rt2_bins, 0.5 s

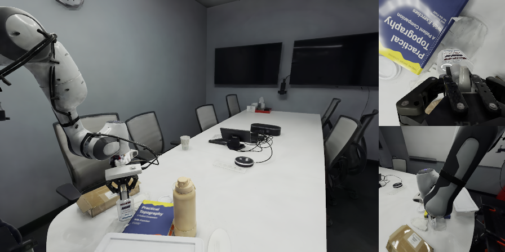R 548 109 120, 0 0 -100, -83 56 0, 27. Camera 111 -532 638, 81 53 -26, 55 -84 -1

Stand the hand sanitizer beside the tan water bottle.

0 128 128 154 127 127 128 255
